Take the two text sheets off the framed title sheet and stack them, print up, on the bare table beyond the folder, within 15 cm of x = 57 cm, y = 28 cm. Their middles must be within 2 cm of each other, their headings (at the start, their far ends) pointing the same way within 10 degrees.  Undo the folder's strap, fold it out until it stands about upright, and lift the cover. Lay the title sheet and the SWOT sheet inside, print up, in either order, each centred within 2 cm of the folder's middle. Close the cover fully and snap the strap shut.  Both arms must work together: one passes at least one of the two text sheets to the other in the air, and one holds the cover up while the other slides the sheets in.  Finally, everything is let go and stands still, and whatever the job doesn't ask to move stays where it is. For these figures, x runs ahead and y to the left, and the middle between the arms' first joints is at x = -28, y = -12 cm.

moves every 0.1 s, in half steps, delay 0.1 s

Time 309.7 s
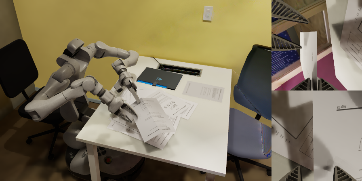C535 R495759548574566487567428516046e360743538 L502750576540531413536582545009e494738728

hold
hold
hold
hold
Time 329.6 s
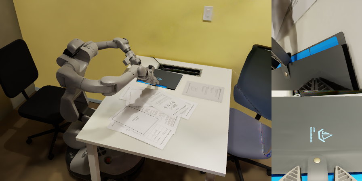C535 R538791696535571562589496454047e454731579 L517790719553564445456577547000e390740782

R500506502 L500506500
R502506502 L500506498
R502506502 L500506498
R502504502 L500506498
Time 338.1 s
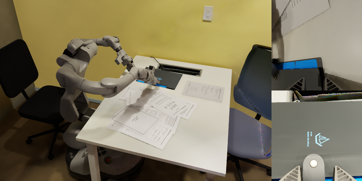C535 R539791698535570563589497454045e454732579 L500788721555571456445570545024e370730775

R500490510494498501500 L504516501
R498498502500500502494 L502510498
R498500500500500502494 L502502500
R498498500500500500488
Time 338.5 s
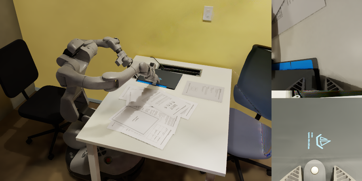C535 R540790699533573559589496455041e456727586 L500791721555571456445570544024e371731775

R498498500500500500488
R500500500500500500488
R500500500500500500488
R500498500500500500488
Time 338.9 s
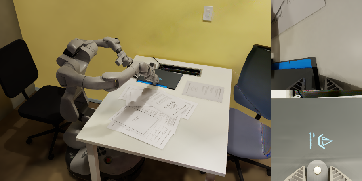C535 R539790699533574559589496455031e456727586 L500791721555571456445570544024e371731775

R500498500500500500494
R500500500500500500494
R498496498516500493494
R497490493531500486504
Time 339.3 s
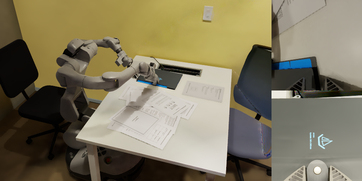C535 R539789700534572561589496455031e455729584 L500790721555571456445571545024e371731775

R497492485538502485500
R497492483538502485500
R497494483538502485500
R493498484538500485500
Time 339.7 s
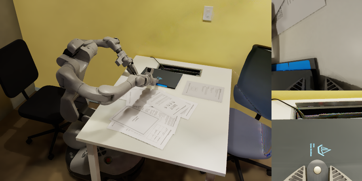C535 R539786698541550576589497454031e446743570 L500790721555571456445571545024e371731775

R491502484536500485500
R491502484536500485500
R494504491522500492500
R497510495508502500500
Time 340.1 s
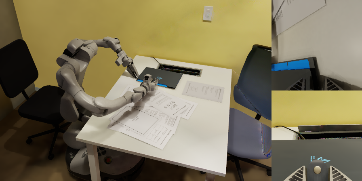C535 R538784696545526586589499454031e436757564 L500790721555571456445571545024e371731775

R498502500502500498516
R500500500500500498516
R500500500498500498511
hold
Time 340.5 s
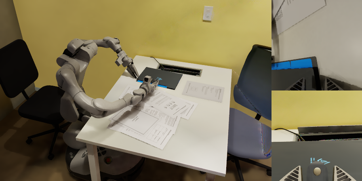C535 R538785696545524586589500454044e435759564 L500790721555571456445571545024e371731775

hold
hold
hold
R500504500484500507500
R500508500471500515500
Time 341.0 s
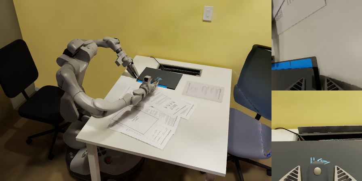C535 R537786696545527585589499454045e436757565 L500790721555571456445571545024e371731775

R502498502464500515500
R502496502462500515500
R501494506465498513500
R503496505465498513500
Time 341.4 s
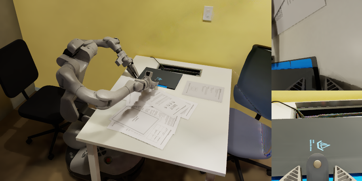C535 R537789695540552575589498454045e445743567 L500790721555571456445571545024e371731775

R503496505462498515500
R501496506462498515500
R500492508478500508500
R498490508
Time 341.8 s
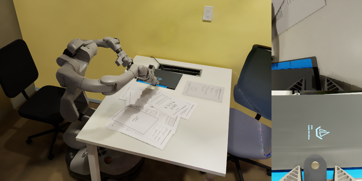C535 R538790694533573560589496455045e454729579 L500790721555571456445571545024e371731775

R499494504500500500494
R499494504502500500494
R499496504502500500488
R499496504502500500488
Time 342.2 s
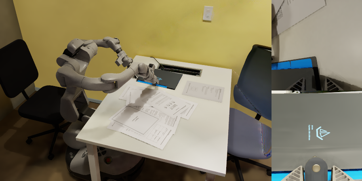C535 R538790695533574558589495455036e455727581 L500790721555571456445571545024e371731775

R497496504502500500488
R498496502502500500488
R500498502500500500488
R500500502500500500494
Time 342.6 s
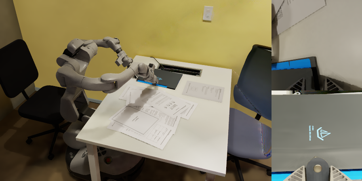C535 R537789695533574559589496455032e455727580 L500790721555571456445571545024e371731775

R500500500500500500494
R499498496513500494494
R497496493522500490504
R498504487522500490500
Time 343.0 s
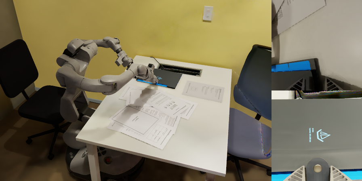C535 R537788696535569563589496455032e453730577 L500790721555571456445571545024e371731775

R498504489520500492500
R498506489520500492500
R496508489518500491500
R496510491516500493500
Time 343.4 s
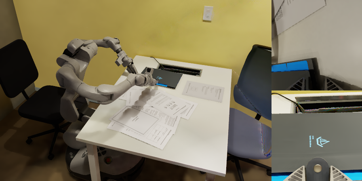C535 R537787694539556573589497454032e447739568 L500790721555571456445571545024e371731775

R495510493513500494500
R495510493513500494500
R495508495513500494500
R493508495513500494500
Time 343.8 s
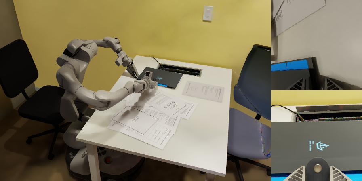C535 R537787693542546578589498454032e442746563 L500790721555571456445571545024e371731775

R493508495513500494500
R494510497509500496500
R494510497509498496500
R494508497511498494500
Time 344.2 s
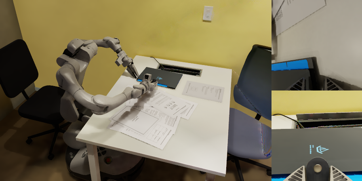C535 R536786693544537582589499454032e437752562 L500790721555571456445571545024e371731775

R497512493511500494500
R495512493511500494500
R495510495513500494500
R494512497509500496500
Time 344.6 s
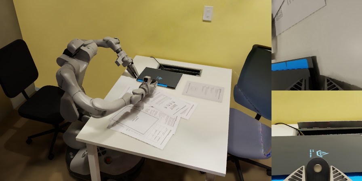C535 R536786692545527585589499454032e434757561 L500790721555571456445571545024e371731775

R496512497
R496508499
R498508500
R498508502
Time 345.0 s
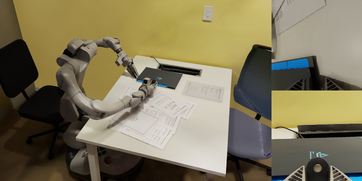C535 R536786692545523586588499453032e432760562 L500790721555571456445571545024e371731775

R496508501
R496504501
hold
hold
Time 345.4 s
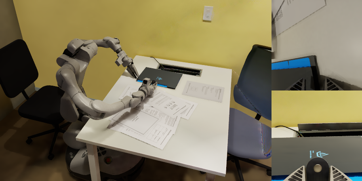C535 R536787692545524586589499454032e432760562 L500790721555571456445571545024e371731775

hold
L506502501
L514504503
L518502500
L519500496
L513500496
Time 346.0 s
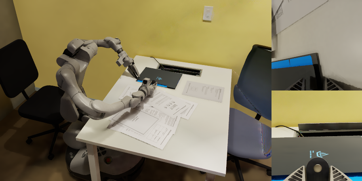C535 R536787692545524586589499454032e432760562 L503791720555571456445571545024e373731776

L508500500
L504494501498498502500
L504488501493498503500
L502480502483498493500
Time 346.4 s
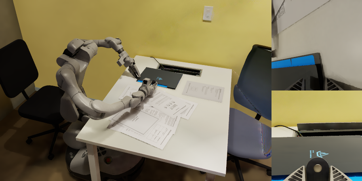C535 R536787691546524586588499453032e432760562 L504791720555571455444571544025e374732777

L501474504473498482500
L499480506468496475500
L500484510471494474500
L500482510471494474500
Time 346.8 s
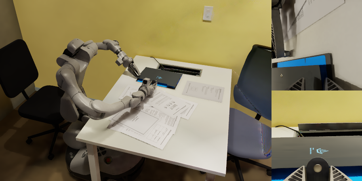C535 R536787692545524586589499454032e432760562 L504787720563554444454584529026e368739770

L500482510471494474500
L500482508471494474500
L500482508471496474500
L505484505479496484500
